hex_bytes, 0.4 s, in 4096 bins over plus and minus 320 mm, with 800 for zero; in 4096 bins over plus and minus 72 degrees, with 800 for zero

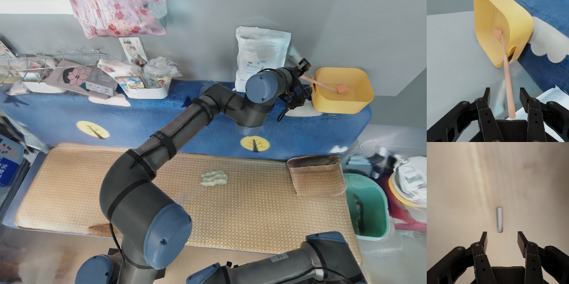R 9 1404 -74, 0 100 0, -27 0 -96, 52. L 283 562 584, 60 48 64, -54 83 -13, 52. Camera 1510, -4 87 49, 100 5 0

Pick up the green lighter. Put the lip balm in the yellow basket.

80080080080080080068D84C7BD712800800800685
